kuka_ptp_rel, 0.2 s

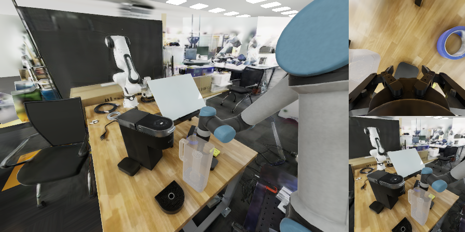R joints -205 -68 127 -151 -88 -47, 488 -68 53, 4 3 -100, 37 -93 -1, 85. Camera 241 422 620, 59 -64 -50, -74 -67 -1

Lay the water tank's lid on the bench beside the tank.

PTP_REL {A1 -1.13, A2 -4.26, A3 -1.80, A4 6.11, A5 0.04, A6 -1.13}
GRIP(85.0)
